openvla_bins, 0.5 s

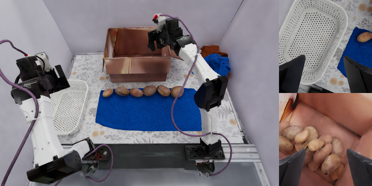R 85 -291 841, -49 -40 77, 83 -49 27, 70. L -375 -33 670, -27 -23 94, 92 -35 18, 69. Camera 852, -2 -51 -86

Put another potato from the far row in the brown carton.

160 153 100 113 147 166 254 128 128 128 128 128 128 191
